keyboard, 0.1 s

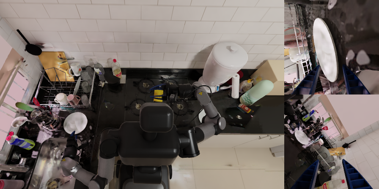R 75 849 476, -99 11 -2, -10 -85 52, 46. L -514 1252 315, -16 47 87, 8 88 -46, 45. Camera 1271, 1 88 48, 100 -2 0

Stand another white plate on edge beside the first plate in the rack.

L> a1 w5
